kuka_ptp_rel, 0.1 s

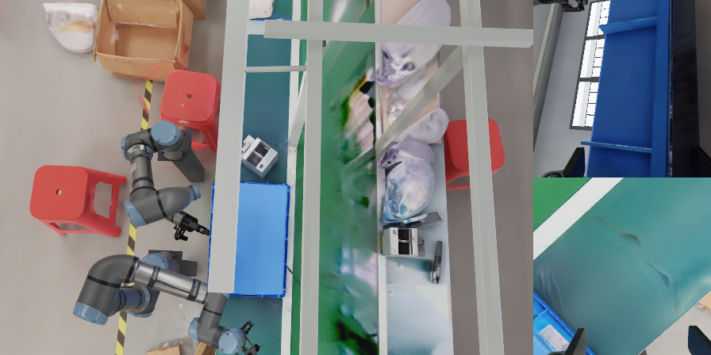R joints -106 -84 -114 -67 88 24, 388 -564 220, 6 -6 -100, -66 -75 0, 87. L joints -159 -146 -137 -53 -131 -72, 219 -140 25, 86 -40 31, 30 -9 -95, 87. Camera 486 -298 2127, -1 21 -98, 100 4 0

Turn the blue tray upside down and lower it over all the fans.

R: GRIP(87.6)
L: PTP_REL {A1 -0.83, A2 -0.48, A3 -0.03, A4 0.85, A5 -0.75, A6 0.49}
L: GRIP(87.6)
